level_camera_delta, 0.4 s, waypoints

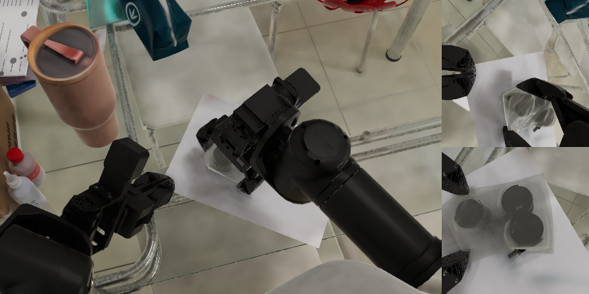R 3 849 361, -21 97 9, 66 21 -72, 79. L -95 852 335, 42 70 58, 81 0 -58, 0. Camera 863, 0 90 43, 100 0 0

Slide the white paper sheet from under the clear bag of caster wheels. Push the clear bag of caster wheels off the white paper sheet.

R558500548505498495501 L500500500500500500500
